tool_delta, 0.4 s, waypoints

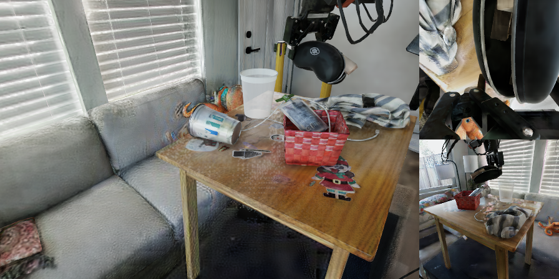R 245 139 698, -9 98 20, -93 -1 -36, 73. Camera 337, -3 48 88, 100 6 0

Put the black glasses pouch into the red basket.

R558560452492443481460
